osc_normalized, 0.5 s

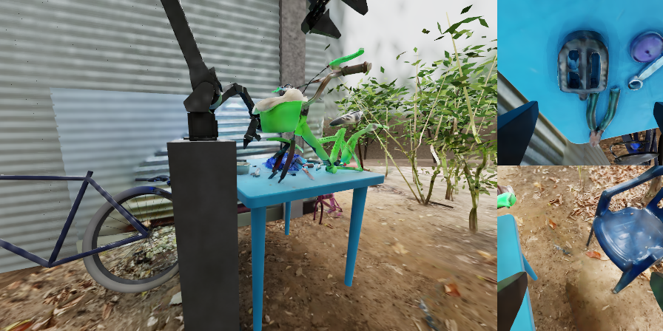R 340 -284 458, 74 -16 -65, -22 -98 -1, 86. L 302 480 110, -35 11 -93, -31 -95 1, 83. Camera -13 -641 205, 29 94 -19, 96 -29 0

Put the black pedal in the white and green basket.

[0.000, 0.000, 0.000, 0.000, 0.000, 0.000, -1.00, -0.013, 0.015, -0.070, 0.001, 0.016, 0.018, -0.93]
